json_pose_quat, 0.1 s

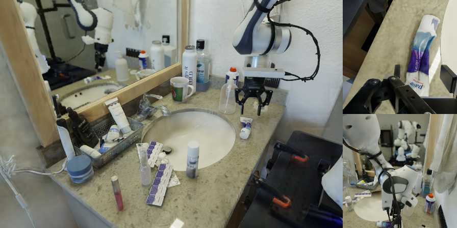R 347 -193 67, -16 28 -95, 88 48 0, 60. Camera 127 571 511, 54 -66 -52, -78 -63 -1
{"arm": {"position": [0.347, -0.193, 0.067], "rotation": [0.144, -0.502, -0.849, -0.082], "gripper": 0.060}}

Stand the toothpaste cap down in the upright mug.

{"arm": {"position": [0.359, -0.203, 0.037], "rotation": [0.136, -0.497, -0.853, -0.082]}}
